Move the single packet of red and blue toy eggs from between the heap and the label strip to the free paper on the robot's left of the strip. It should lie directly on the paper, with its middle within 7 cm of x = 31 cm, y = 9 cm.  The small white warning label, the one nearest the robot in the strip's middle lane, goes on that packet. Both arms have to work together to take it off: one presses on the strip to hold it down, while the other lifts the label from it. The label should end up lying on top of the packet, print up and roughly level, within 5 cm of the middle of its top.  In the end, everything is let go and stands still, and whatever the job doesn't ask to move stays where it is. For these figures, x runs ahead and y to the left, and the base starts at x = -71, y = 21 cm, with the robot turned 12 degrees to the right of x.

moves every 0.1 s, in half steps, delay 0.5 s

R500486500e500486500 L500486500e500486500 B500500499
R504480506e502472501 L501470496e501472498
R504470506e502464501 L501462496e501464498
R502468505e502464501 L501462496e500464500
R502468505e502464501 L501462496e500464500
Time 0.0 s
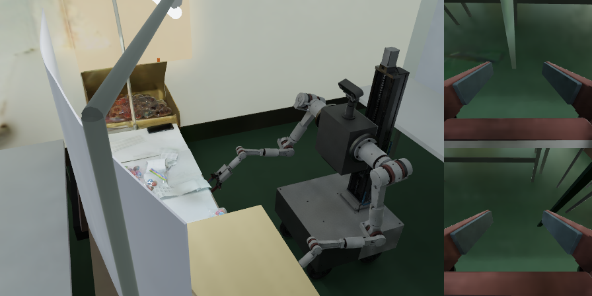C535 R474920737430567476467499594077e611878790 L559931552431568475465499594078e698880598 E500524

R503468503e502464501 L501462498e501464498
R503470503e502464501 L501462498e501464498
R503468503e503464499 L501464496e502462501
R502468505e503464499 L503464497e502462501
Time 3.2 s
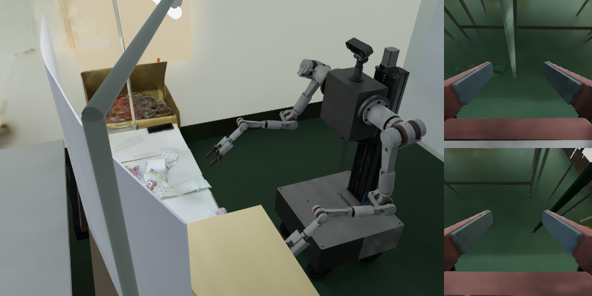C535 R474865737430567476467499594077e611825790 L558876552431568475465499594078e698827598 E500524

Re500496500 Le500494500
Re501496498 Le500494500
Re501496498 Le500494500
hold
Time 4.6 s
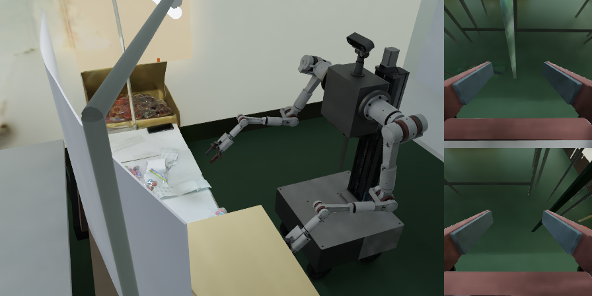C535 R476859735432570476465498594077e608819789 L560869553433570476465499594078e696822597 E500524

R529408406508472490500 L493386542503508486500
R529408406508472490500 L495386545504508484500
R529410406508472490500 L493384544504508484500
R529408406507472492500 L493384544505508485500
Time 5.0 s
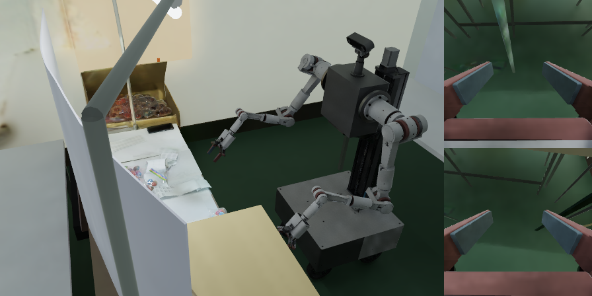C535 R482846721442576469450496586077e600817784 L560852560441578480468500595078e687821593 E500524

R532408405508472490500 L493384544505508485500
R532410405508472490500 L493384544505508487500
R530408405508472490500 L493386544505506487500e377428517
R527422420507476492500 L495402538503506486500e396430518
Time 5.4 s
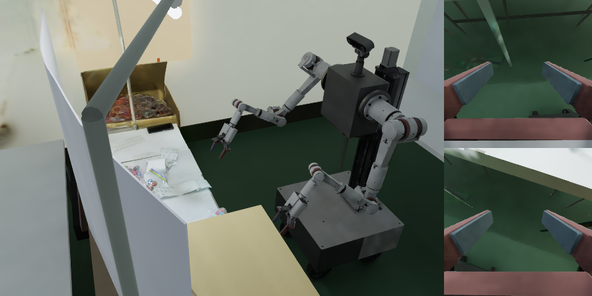C535 R491825699458583463431496572077e583807771 L561827570452587486474501597078e663815590 E500524

R522432432505480493500 L494416534503506491500
R514460460504488495500 L496448518502502494500
R505478481 L495474509
R502494494 L497490503
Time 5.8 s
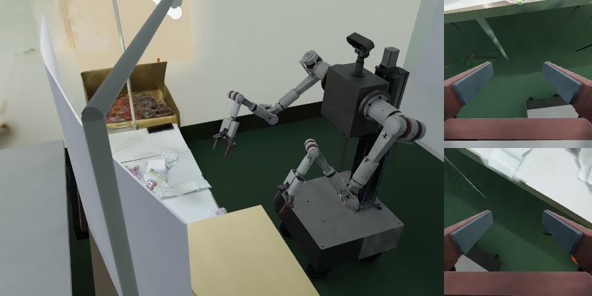C535 R498808680472588462417498556077e570795758 L561805580463592492479500598078e641803590 E500524

R501498496
hold
hold
B505500500
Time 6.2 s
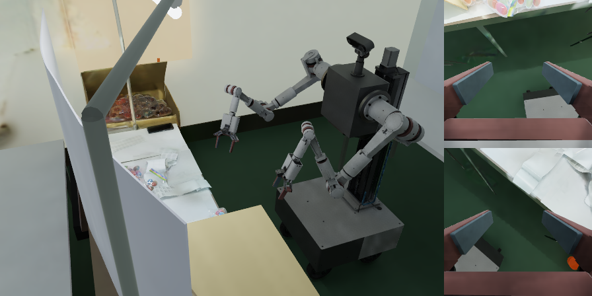C535 R500801673477590462413500550077e565787750 L560795583466594493481500598078e630796592 E500524

B510500500
B515499500
B518499500
B520499500
B520499500
B520498500
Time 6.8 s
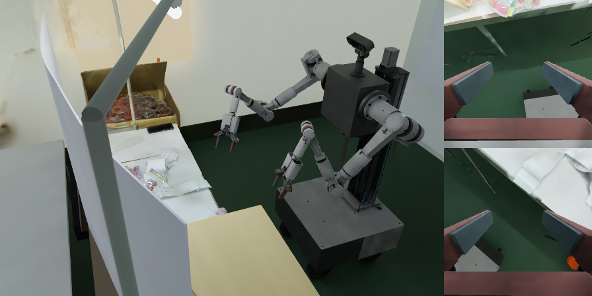C535 R500801673478590462413500550077e564787749 L560795583466594493481500598078e629795592 E500524

B520498500
B519498500
B519498500
B519498500
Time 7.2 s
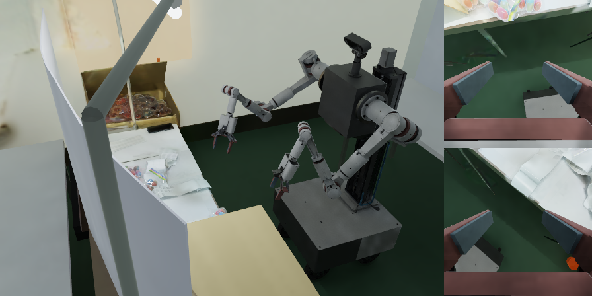C535 R496801671478590462413500550077e560787748 L555795581466594493481500598078e625795590 E500524

B520498500
B520498500
B520498500
B520498500
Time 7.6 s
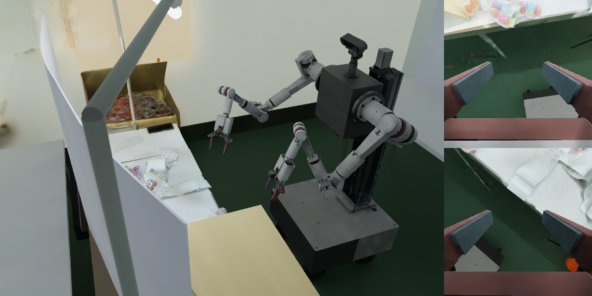C535 R490801669478590462413500550077e554787746 L550795579466594493481500598078e619795589 E500524

B520498500
B520498500
B520499500
B519499500
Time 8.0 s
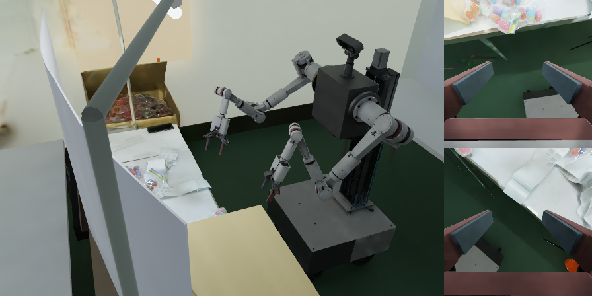C535 R486801668478590462413500550077e550787745 L546795578466594493481500598078e615795587 E500524

B519498500
B519498500
B520498500
B520498500
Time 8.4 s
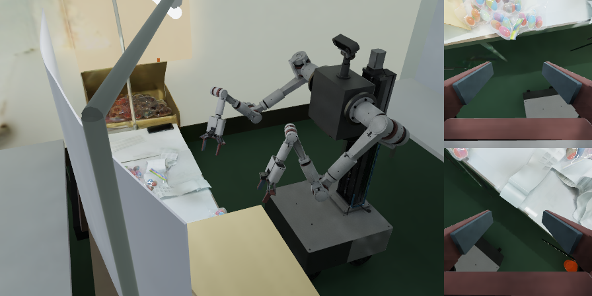C535 R481801667478590462413500550077e545787743 L541795577466594493481500598078e610795586 E500524

B520498500
B520498500
B520498500
B520498500
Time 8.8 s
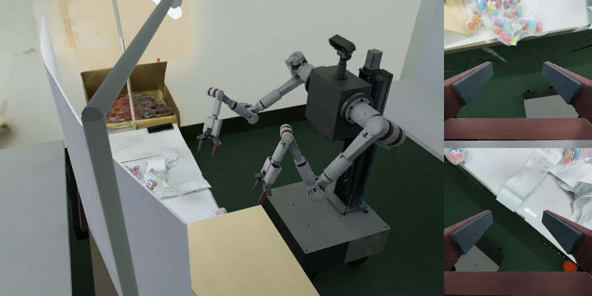C535 R476801665478590462413500550077e541787742 L536795575466594493481500598078e605795584 E500524

B520498500
B519498500
B519498500
B519499500
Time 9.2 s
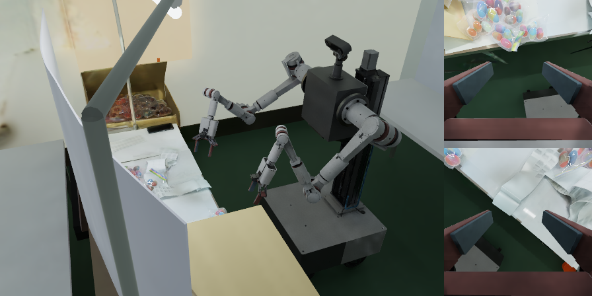C535 R471801664478590462413500550077e536787740 L531795574466594493481500598078e600795583 E500524

B519499500
B520499500
B520498500
B520498500
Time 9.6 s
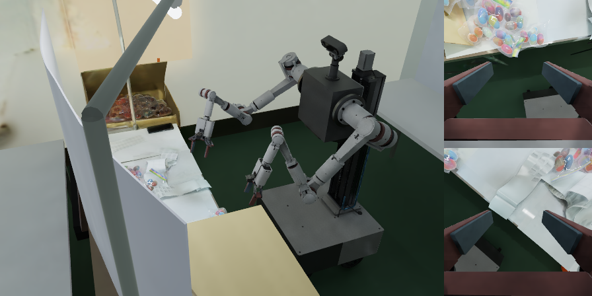C535 R467801662478590462413500550077e531787739 L526795572466594493481500598078e595795581 E500524

B520498500
B520498500
B520498500
B520498500
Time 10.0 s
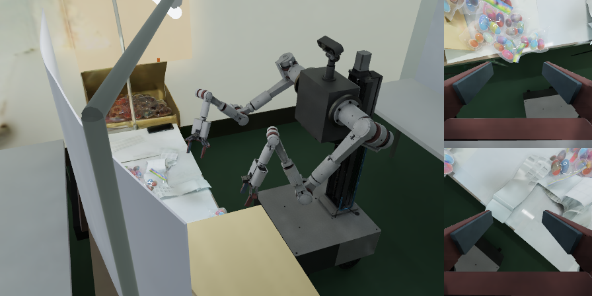C535 R461801660478590462413500550077e525787737 L521795570466594493481500598078e590795579 E500524

B519498500
B519498500
B519498500
B520498500
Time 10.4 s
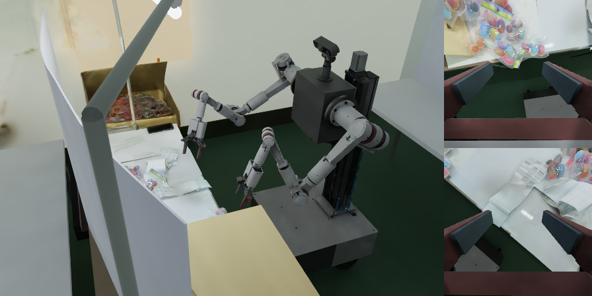C535 R457801659478590462413500550077e521787736 L517795569466594493481500598078e586795578 E500524

B520498500
B520498500
B520498500
B520498500
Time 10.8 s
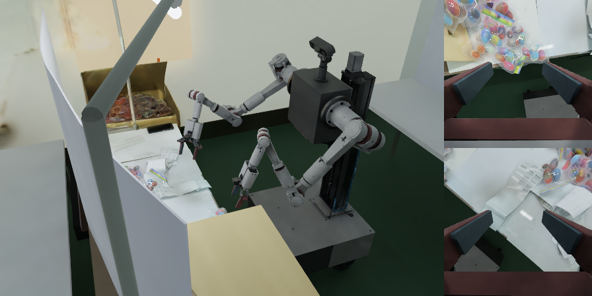C535 R452801657478590462413500550077e516787734 L512795568466594493481500598078e581795577 E500524

B520498500
B520498500
B519498500
B519499500
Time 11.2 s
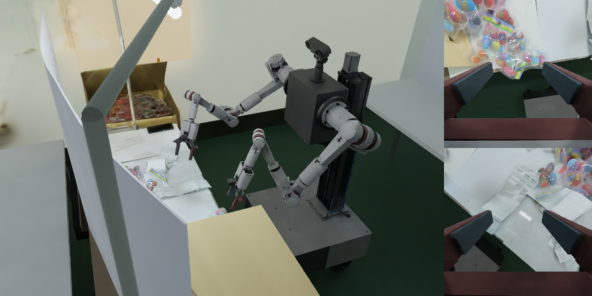C535 R447801656478590462413500550077e511787733 L506795566466594493481500598078e575795575 E500524

B519499500
B519499500
B520498500
B520498500
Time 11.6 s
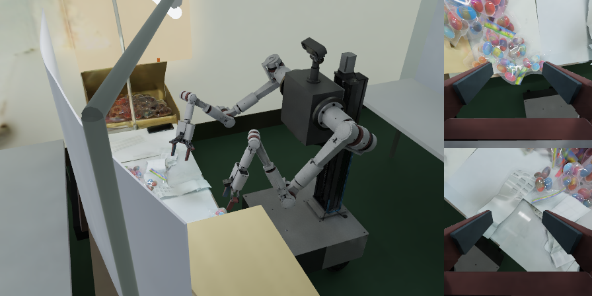C535 R442801654478590462413500550077e506787731 L502795565466594493481500598078e571795574 E500524

B520498500
B520498500
B520498500
B520498500
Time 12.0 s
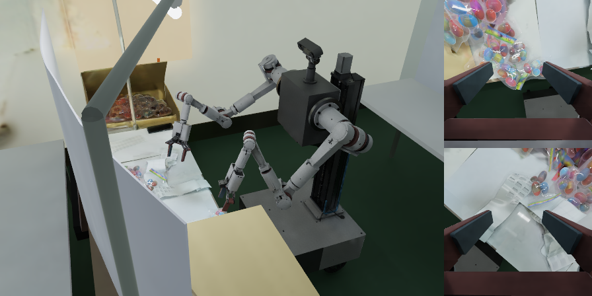C535 R437801653478590462413500550077e501787730 L497795563466594493481500598078e566795572 E500524

B520498500
B519498500
B519498500
B519498500
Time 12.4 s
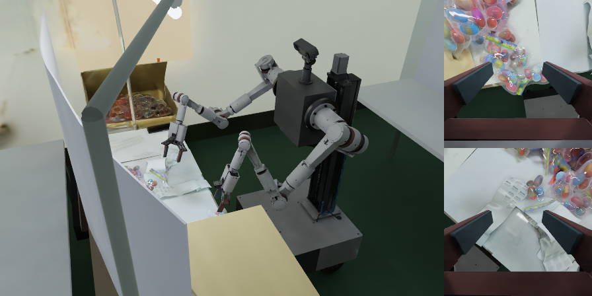C535 R432801651478590462413500550077e496787728 L492795561466594493481500598078e561795570 E500524

B520498500
B520498500
B520498500
B520498500
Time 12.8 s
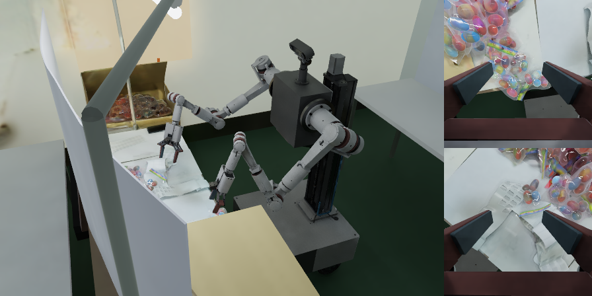C535 R427801650478590462413500550077e491787727 L487795560466594493481500598078e556795569 E500524

B520498500
B520498500
B520499500
B519499500
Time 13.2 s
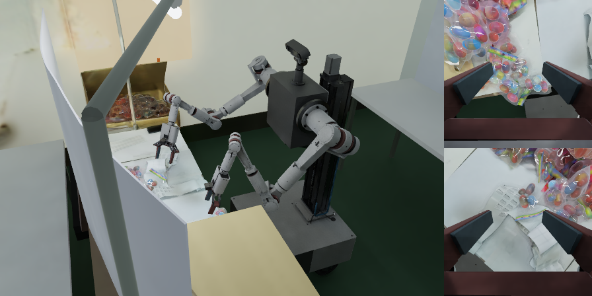C535 R423801648478590462413500550077e487787725 L482795559466594493481500598078e552795568 E500524

B519498500
B519498500
B515498500
B510499500
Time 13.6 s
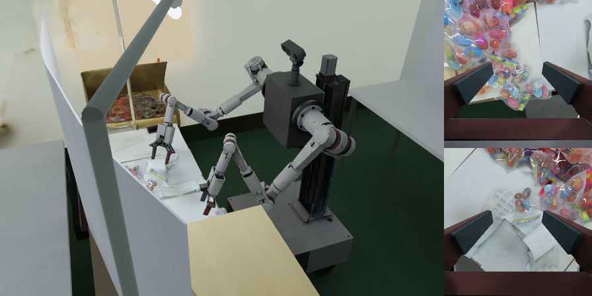C535 R418801647478590462413500550077e482787724 L478795557466594493481500598078e547795566 E500524

B505499500
hold
hold
hold
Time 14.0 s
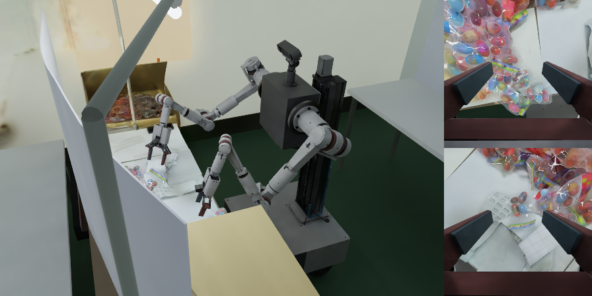C535 R413801645478590462413500550077e478787722 L473795556466594493481500598078e542795565 E500524

R498506499
R499514497
R496542492500502500500
R492566487
R492572482501502498500
R490568481
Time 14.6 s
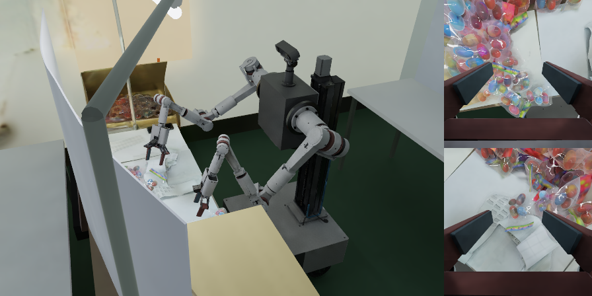C535 R412802645478590462413500550077e477788722 L472795555466594493481500598078e541795564 E500524

R496544488
R498522493e514506490
R499508496e510502489
hold
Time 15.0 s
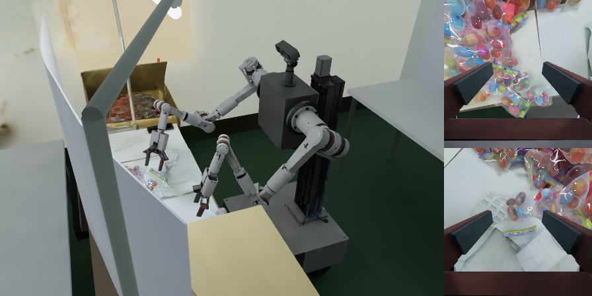C535 R410812642477589462414500551077e480790722 L472795555466594493481500598078e541795564 E500524

hold
hold
hold
R498506499
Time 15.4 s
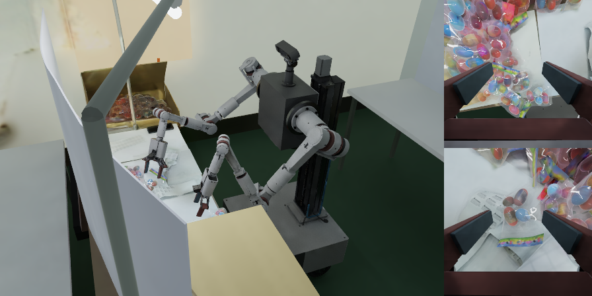C535 R409819640477590462414500551077e482792722 L472795555466594493481500598078e541795564 E500524

R499512497
R497528490
R493542485500502500500
R495542485
R496534488
R496520492
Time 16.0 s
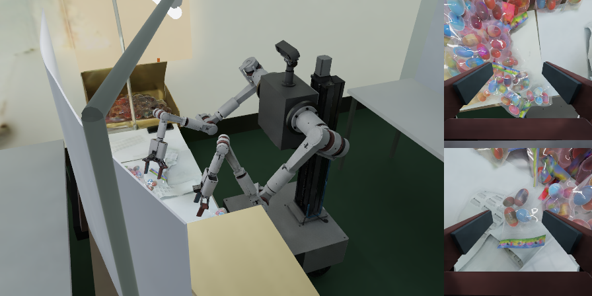C535 R409821640477590462414500551077e483793721 L472795555466594493481500598078e541795564 E500524

R499510496
R499502497500500500465
R500500500500500500465
R500500500500500500473
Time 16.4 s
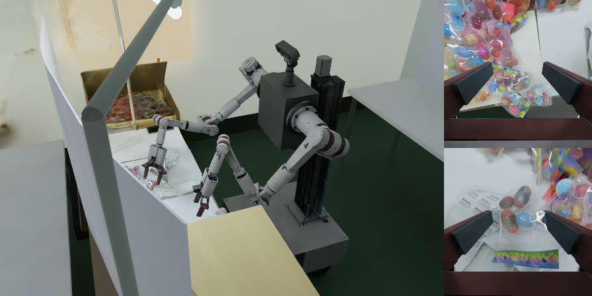C535 R407828637477590462415500552077e484793721 L472795555466594493481500598078e541795564 E500524

R500500500500500500482
R500500500500500500483
R500500500500500500483
R499488502
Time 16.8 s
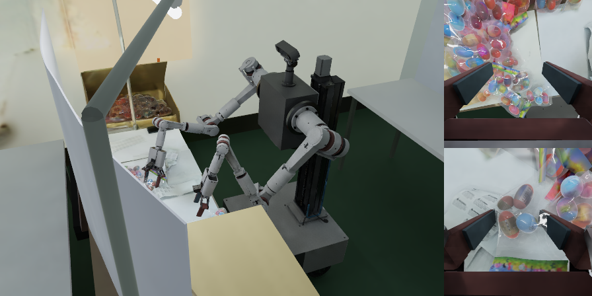C535 R407829636477590462415500552060e484793720 L472795555466594493481500598078e541795564 E500524

R500476500
R500448500
R498426499
R496440499
R497464497
R498484499
R500492500
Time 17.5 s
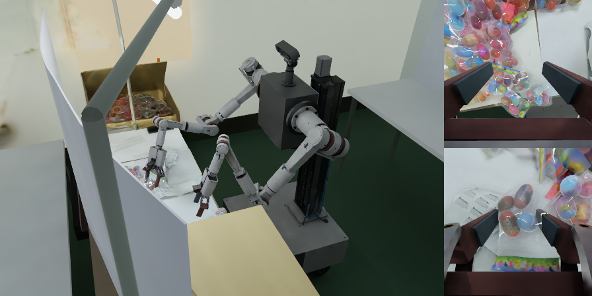C535 R408826637478590463414500552060e483792720 L472795555466594493481500598078e541795564 E500524

hold
hold
hold
hold
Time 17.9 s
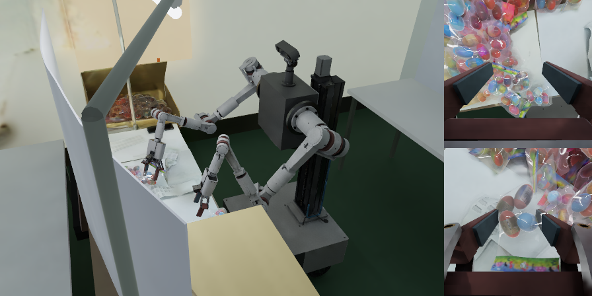C535 R407817637477590463414500552060e481789718 L472795555466594493481500598078e541795564 E500524

R505498491
R512500485
R534500457500496500490
R554498432
R569498414500494500490
R575498408500494500490
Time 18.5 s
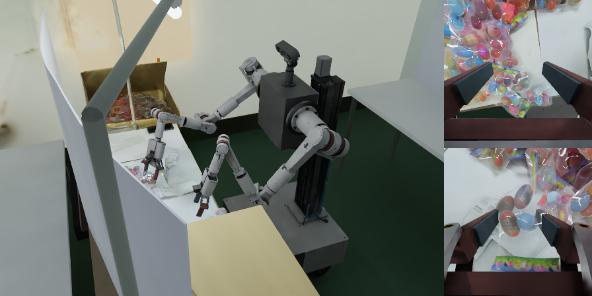C535 R408817637477590463415500552060e481789717 L472795555466594493481500598078e541795564 E500524

R577498404500494500490
R577498404500492500490
R579498405500494500490
R577498404500494500490e519478458
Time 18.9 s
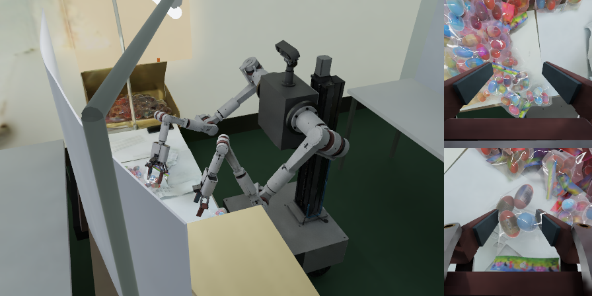C535 R417816624478590462413500550060e485788711 L472795556466594493481500598078e541795565 E500524

R568510416500494500490e513480469
R554520432499496502490
R536538458
R520550480
